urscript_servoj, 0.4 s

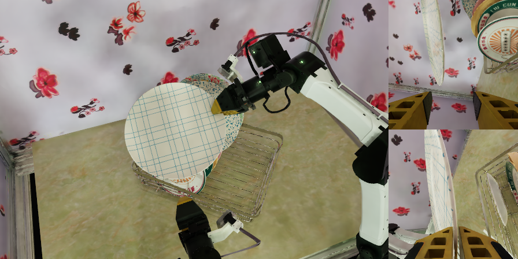R joints 22 111 122 -58 -48 24, 387 -13 340, 14 86 -49, 38 -50 -77, 3. L joints -77 54 16 45 -73 88, 207 132 250, 100 -5 3, 2 -16 -99, 44. Camera -196 262 964, 64 -24 -73, -35 -94 0
servoj([0.3845, 1.9298, 2.1215, -1.0080, -0.8342, 0.4273]) # right
rq_move(246) # right
servoj([-1.3473, 0.9410, 0.2841, 0.7923, -1.2660, 1.5332]) # left
rq_move(135) # left

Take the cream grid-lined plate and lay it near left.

servoj([0.4157, 1.9798, 2.0753, -1.0078, -0.8645, 0.4503]) # right
rq_move(255) # right
servoj([-1.2975, 0.9655, 0.3278, 0.7531, -1.1933, 1.5205]) # left
rq_move(136) # left
